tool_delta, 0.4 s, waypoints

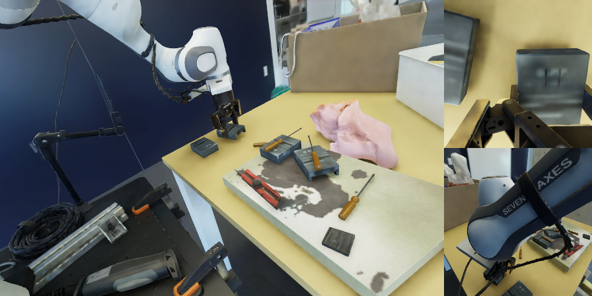R -46 350 730, 1 100 1, 63 -1 77, 66. Camera 377, -11 49 86, 97 22 0

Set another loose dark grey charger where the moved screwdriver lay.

R473487407502499493460
